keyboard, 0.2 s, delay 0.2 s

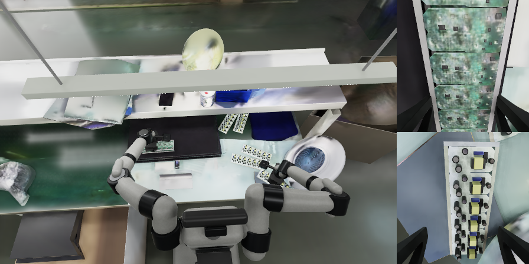R 416 1254 423, 0 100 2, 55 -2 83, 74. L -268 1227 613, 1 100 0, 7 0 -100, 62. Camera 1323, 0 87 50, 100 0 0

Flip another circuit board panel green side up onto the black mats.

L> x4
